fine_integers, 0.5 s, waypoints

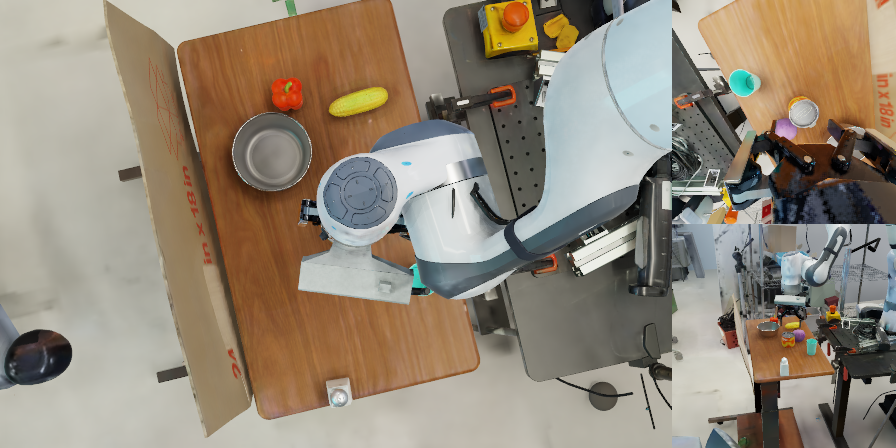R 550 37 104, 0 1 -100, 96 -29 0, 87. Camera 590 105 1156, -1 -7 -100, -98 18 0
54984,3716,10359,-25145,-18630,-127,8722

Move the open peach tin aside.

56227,3307,3437,-25756,-18071,-199,8721
